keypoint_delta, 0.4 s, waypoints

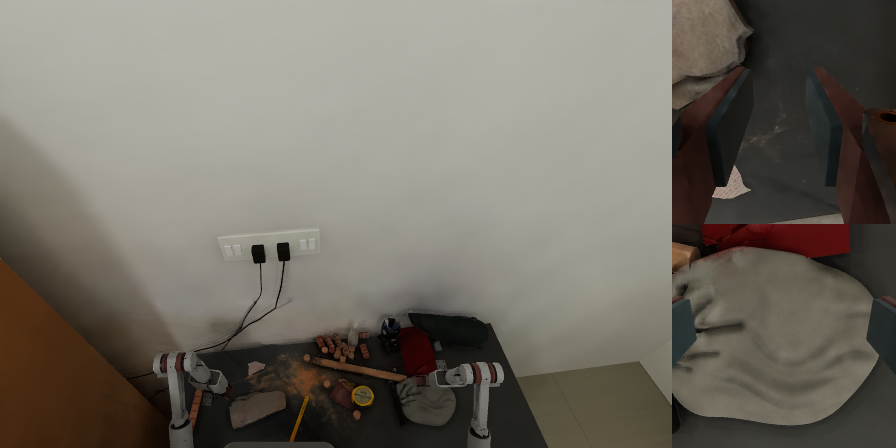R 345 1181 440, 1 96 29, 100 -2 2, 78. L -336 1210 406, 3 100 8, -99 2 13, 27. Camera 1275, 2 72 70, 100 -2 0

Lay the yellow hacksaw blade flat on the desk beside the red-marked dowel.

R499500500501500501501500501 L657513484511502492500500483
